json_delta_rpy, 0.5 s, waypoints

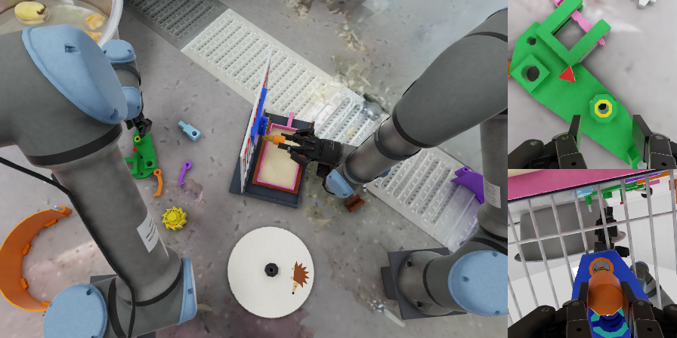R 428 -62 138, 32 95 1, -94 31 18, 31. L 529 403 67, -19 17 -97, 65 76 0, 48. Camera 43 84 973, 34 -6 -94, -8 -100 3

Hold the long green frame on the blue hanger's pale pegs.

{"right": {"position": {"x": 0.0, "y": 0.0, "z": 0.1}, "grip": 0.00}, "left": {"position": {"x": -9.4, "y": 7.1, "z": -40.9}, "rotation": {"roll": 0.0, "pitch": 0.5, "yaw": 0.0}, "grip": 0.59}}
